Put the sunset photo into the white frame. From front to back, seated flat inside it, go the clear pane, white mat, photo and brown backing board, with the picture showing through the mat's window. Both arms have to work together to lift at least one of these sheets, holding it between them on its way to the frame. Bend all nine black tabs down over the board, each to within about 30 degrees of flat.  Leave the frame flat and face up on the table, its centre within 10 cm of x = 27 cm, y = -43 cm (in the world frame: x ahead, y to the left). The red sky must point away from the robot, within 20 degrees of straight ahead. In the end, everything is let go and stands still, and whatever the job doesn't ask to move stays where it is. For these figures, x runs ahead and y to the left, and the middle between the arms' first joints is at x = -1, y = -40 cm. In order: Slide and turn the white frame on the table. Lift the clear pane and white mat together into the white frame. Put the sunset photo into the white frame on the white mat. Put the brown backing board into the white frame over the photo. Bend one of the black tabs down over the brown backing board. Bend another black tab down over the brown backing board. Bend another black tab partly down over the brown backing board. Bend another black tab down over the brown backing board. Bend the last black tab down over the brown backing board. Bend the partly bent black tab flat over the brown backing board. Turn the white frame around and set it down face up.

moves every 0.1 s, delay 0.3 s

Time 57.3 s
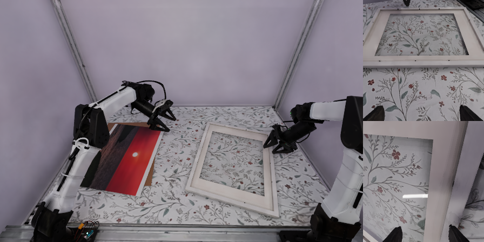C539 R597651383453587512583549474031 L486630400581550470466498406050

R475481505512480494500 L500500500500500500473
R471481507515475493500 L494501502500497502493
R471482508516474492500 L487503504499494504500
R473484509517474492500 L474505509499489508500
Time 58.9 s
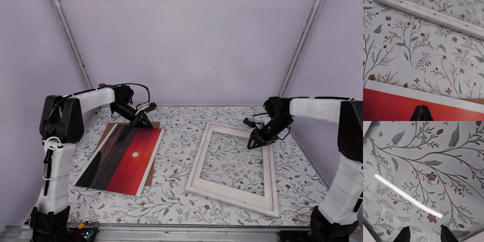C539 R575644379460591508585534541031 L461636404574567493503486401000

R475486516518480496500 L461506523501477508500
R479486516516483497500 L468504520501481506500
R476485516517481497500 L464504522501478506500
R474486517518479497500 L461504524502477507500
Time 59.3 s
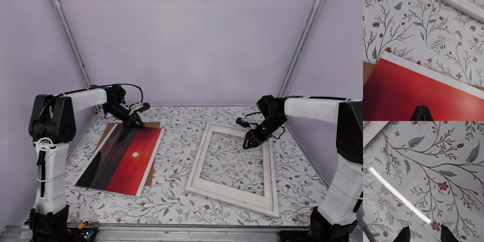C539 R569643379462592509577525559031 L450638406567574504523485404000

R478487517517482497500 L467504520502480506500
R474488516517480497500 L463503522502478506500
R473489516518479497500 L460504524503476506500
R477489516516483498500 L467503520503480504500
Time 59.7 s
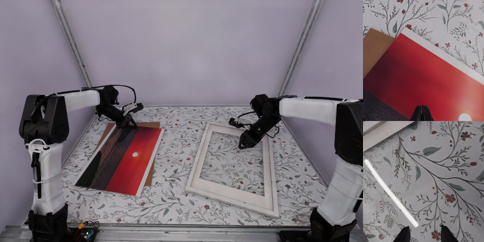C539 R563642379463592511565517574031 L440641409560579514541485410000

R473491516517481497500 L462503522503477505500
R472492517517480497500 L459503525504475505500
R475492517516483498500 L467501522504480504500
R472494517516481497500 L462501523504477504500
